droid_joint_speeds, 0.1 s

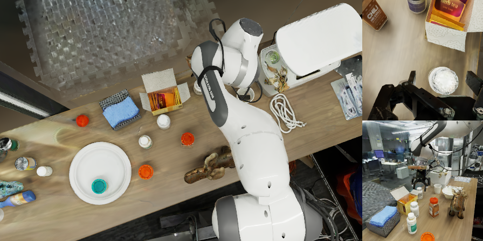R joints -1 49 -6 -74 25 108 54, 695 26 65, -17 38 -91, 94 34 -3, 81. Camera 421 141 1138, 15 -3 -99, -17 -99 0

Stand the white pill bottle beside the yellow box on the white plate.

[0.00, 0.03, 0.01, -0.02, 0.01, 0.05, -0.02, 0.00]
